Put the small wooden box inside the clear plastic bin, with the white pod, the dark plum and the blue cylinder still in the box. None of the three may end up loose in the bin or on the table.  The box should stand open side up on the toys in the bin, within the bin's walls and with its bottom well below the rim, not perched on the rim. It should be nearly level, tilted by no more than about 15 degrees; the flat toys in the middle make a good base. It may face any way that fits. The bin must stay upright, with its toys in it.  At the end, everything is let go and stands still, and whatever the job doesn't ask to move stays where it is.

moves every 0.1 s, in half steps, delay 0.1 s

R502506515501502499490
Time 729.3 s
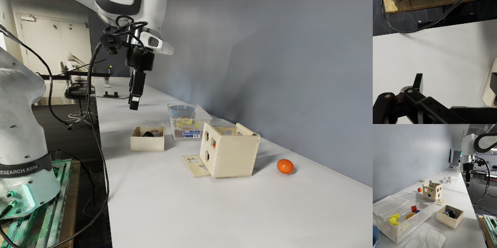C518 R459534385483598489466505594087e358443361

R503514532503506494490
R506530568507512490468
R509544600508518485475
R509558627510522482460
R510564641509526481460
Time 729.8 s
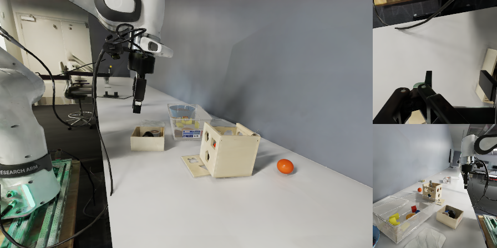C518 R461538397490599493472504596055e359443362

R509560630510524482469
R509554616509524484478
R509540586508520488488
R507530563507516493500
R503518538506512497500
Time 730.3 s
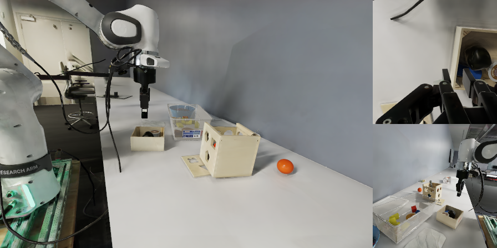C518 R462547416499600498482502598023e363441365

R502510521504508498500
R502504513503506500500
R500502508
R499500510
R499500510
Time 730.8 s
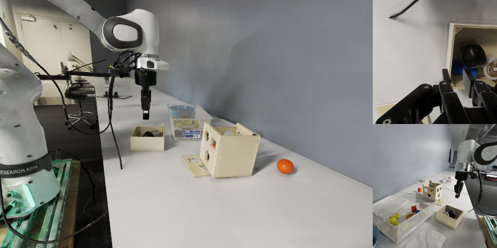C518 R463549419500600499485501599023e365441366

R500500508
R500500506
hold
hold
hold
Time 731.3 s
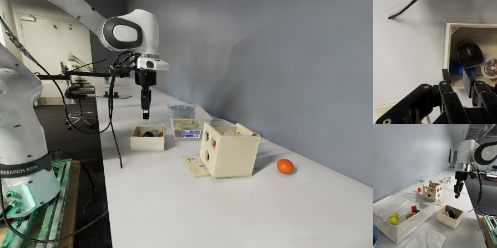C518 R463549420500600500486500599023e365441366

hold
R501514499
R501530499500502500500
R499562499500504500500
R496590496500508500500
R494604495500508500500
R495606493499506501500
R497592494
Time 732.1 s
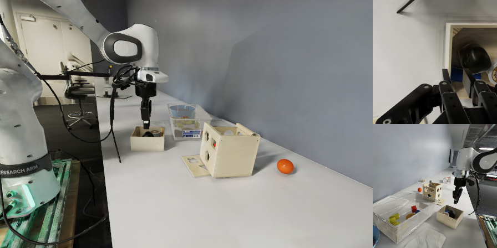C518 R462563420500600500490500599023e372439369

R500578494
R501558496
R503544494
R503524494
R502512491
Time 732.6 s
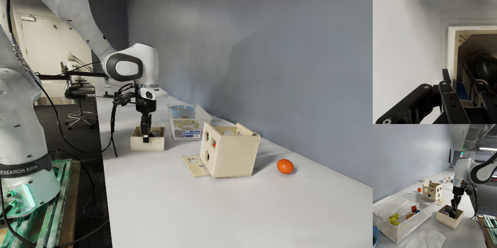C518 R462575421499600500491500600023e380438373

R502504491499500499477
R502500491499500499477
R502500491499500499480
R501500490499500499489
R502500491499500499494
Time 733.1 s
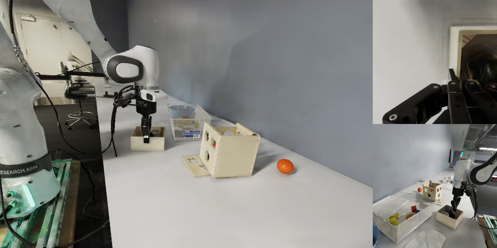C518 R462575421499600500491500600006e381438374

R501500493499500499494
R501500493499500499494
R500500494
R500500494
R498500496
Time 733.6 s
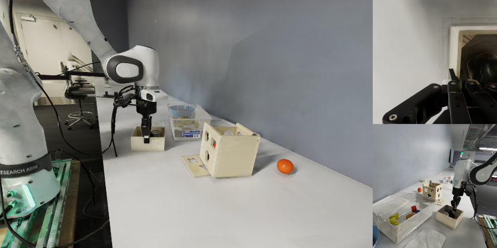C518 R463575420500600500491500600006e381438374

R498500496
R498500496
R498500496
R498500496
R498500496
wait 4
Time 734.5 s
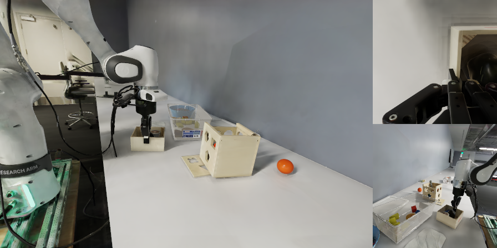C518 R462575419500600500491500600006e379439373

hold
R500486500
R500472500
R500442500
R500412503
R503372506503498500495
R506344508
R514336518503496500495
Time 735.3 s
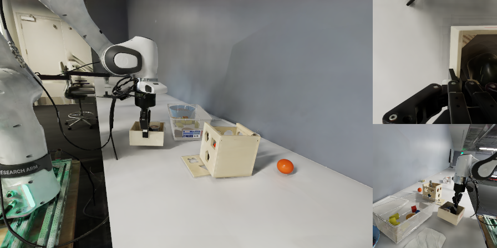C518 R462563419500600498491502600006e373439370

R520340532503494500495
R537370558504492501495
R554400581503490503495
R574440610502490504495
R588472633502490507495
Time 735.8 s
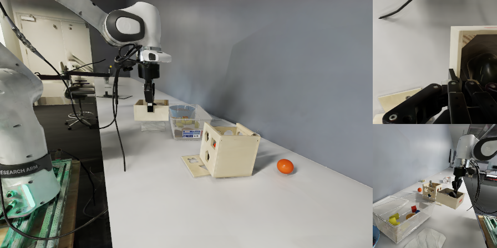C518 R467542424503600500490501599006e367441368

R598494651500490508495
R607506659499492510495
R612510663500492508495
R615510665500494508495
R607506656502494507495
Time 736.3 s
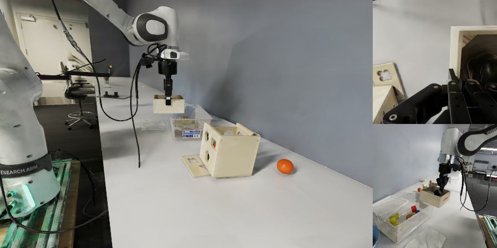C518 R485541447503600499485501599006e390440380

R601504648502494507495
R584502627500496508495
R571500612500498508495
R553498591502498507495
R539496576500498506495
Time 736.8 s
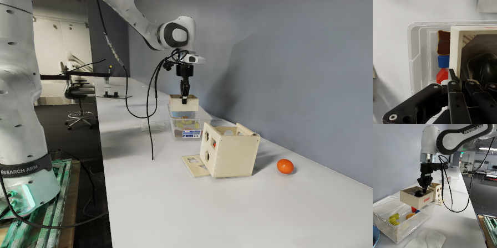C518 R500543466502600500483500599006e409445390

R523494555
R511492542
R503490532
R499490528
R500492524
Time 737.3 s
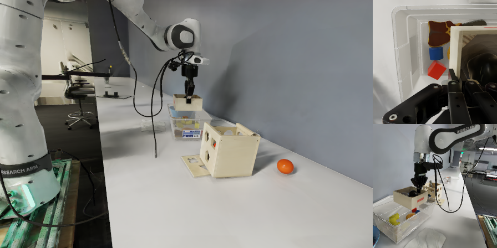C518 R503542471501600499482501598006e415448393

R501494517
R503498508
hold
hold
hold
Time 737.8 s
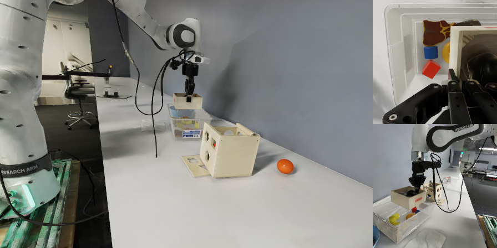C518 R503542473500600499482501598006e417449395

R497500497
R496498499
R496498499
R496498499
R496498499
R496498499
R496498499
R496498499
R496498499
R496498499
R496500499
R497500497
R497502497
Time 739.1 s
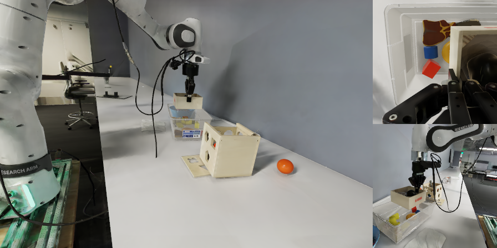C518 R503542473500600500482500598006e416449395

R497502497
hold
hold
hold
hold
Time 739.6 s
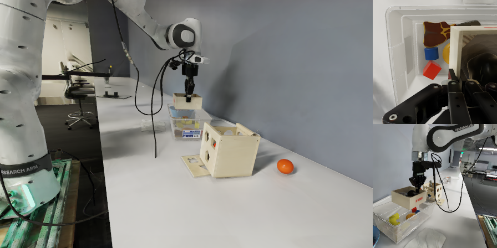C518 R502542473500600499482501598006e416449394

hold
R506512500
R508522497
R514548494
R517568493
R515586498
R514598502
R513594506
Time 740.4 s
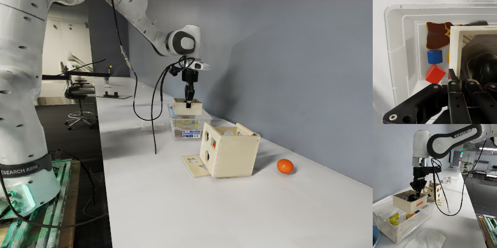C518 R503552471499600500483500599006e418450395

R513588506
R513572506
R513560506
R513546506
R513536506
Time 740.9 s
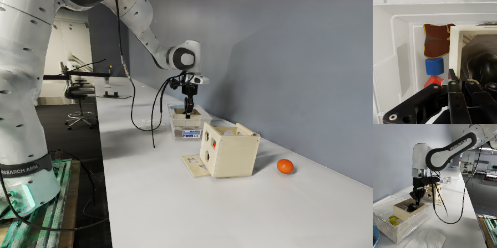C518 R503565471498600500483499599006e422452397

R514524505
R514516505
R514512505
R513510504
R513510504
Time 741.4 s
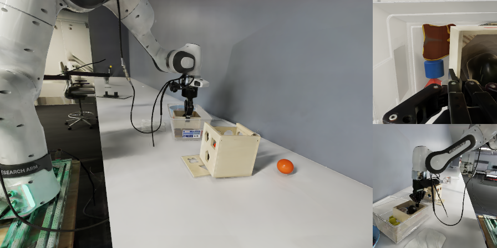C518 R503566471498600501483499599006e422453397

R511510502
R509508502
R506508503
R504506501
R503506503
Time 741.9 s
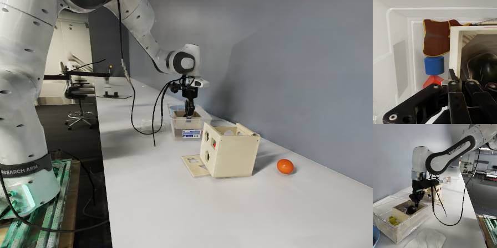C518 R504567471500600500481500598006e423453398

R503504503
R501502501
hold
hold
hold
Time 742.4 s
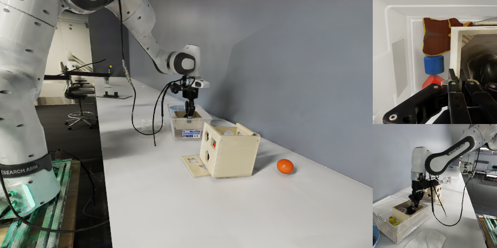C518 R505568471500600500482500598006e423454398

hold
R497498500500502500518
R497498500500500500518
R499498499500500500517
R499498499500500500507
hold
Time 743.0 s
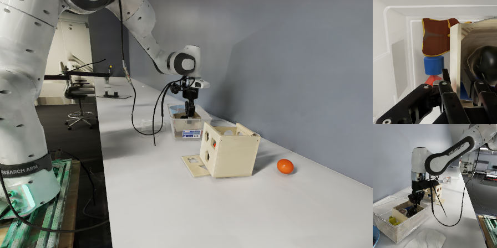C518 R505568471500600500482500598024e424454398

hold
hold
hold
hold
hold
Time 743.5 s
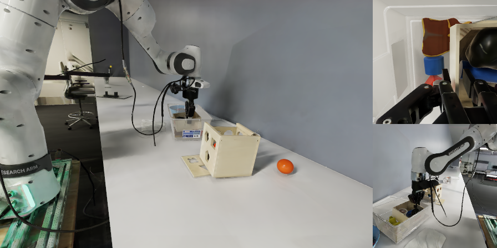C518 R505568471500600500482500598023e423454398

hold
R499484499
R499472499
R499446499
R494424497
R493396496499500501527
R493378496500500503527
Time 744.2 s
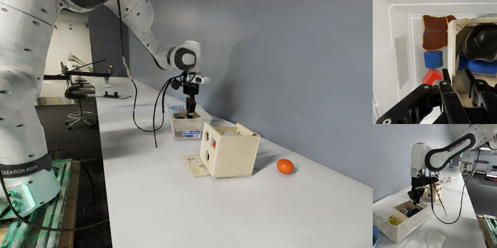C518 R506559472501600499482501598026e421452397

R491382498500500503540
R490392499502500504540
R489420501503498506540
R487444502503498506534
R488472505505498507525
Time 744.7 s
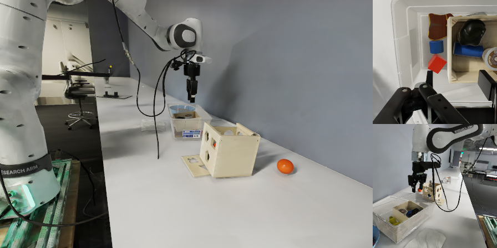C518 R506540471503600498483503598071e416449394

R488488505503498508516
R488498505503498508507
R489500506503498508500
R489502506505498507500
R490502508505498507500
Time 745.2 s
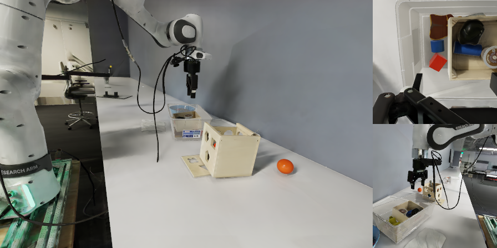C518 R505538471502600498483503599087e416448394

R492502506505498507500
R496500504503496506500
hold
hold
R504502498
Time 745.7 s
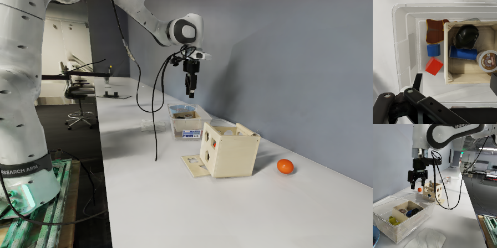C518 R504538471500600500482500598087e416448394

R504504498
hold
hold
hold
hold
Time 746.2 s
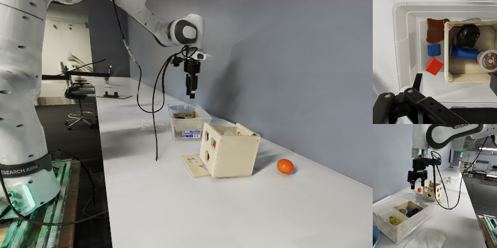C518 R505538471499600500482500598087e416449394

hold
hold
hold
hold
hold
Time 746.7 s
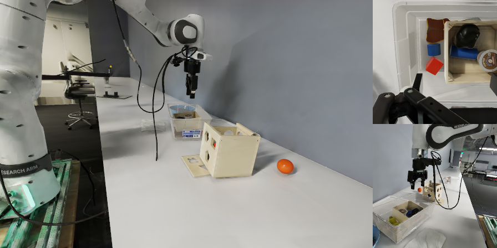C518 R505538471499600500482500598087e416449394

hold
hold
hold
hold
hold
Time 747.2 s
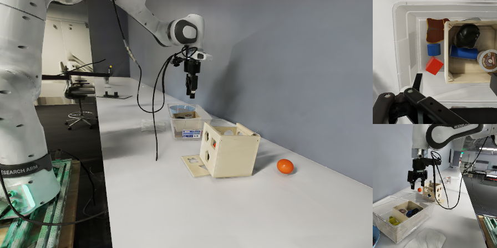C518 R505538471499600500482500598087e416449394

done
